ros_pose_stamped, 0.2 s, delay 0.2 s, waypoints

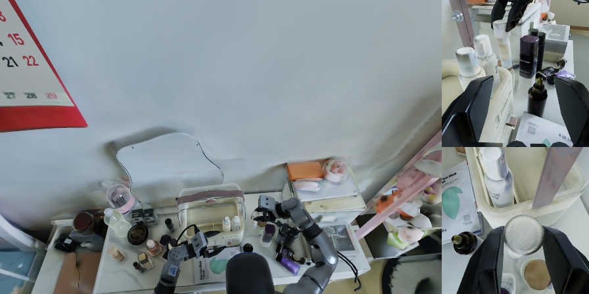R 323 -84 212, 15 75 -65, 97 -22 -3, 30. L 234 67 217, 31 -94 -16, -95 -31 -2, 53. Camera -64 76 1107, 65 -4 -76, -7 -100 -1
right_pose: {position: {x: 0.3229, y: -0.0837, z: 0.2121}, orientation: {x: -0.714, y: -0.560, z: -0.319, w: 0.274}}
right_gripper: {position: 0.0300}
left_pose: {position: {x: 0.2340, y: 0.0674, z: 0.2174}, orientation: {x: 0.611, y: -0.451, z: 0.529, w: 0.378}}
left_gripper: {position: 0.0529}

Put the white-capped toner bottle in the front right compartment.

right_pose: {position: {x: 0.2354, y: -0.0472, z: 0.2521}, orientation: {x: -0.635, y: -0.646, z: -0.292, w: 0.309}}
right_gripper: {position: 0.0000}
left_pose: {position: {x: 0.2174, y: 0.0586, z: 0.2314}, orientation: {x: 0.595, y: -0.469, z: 0.514, w: 0.403}}
left_gripper: {position: 0.0532}
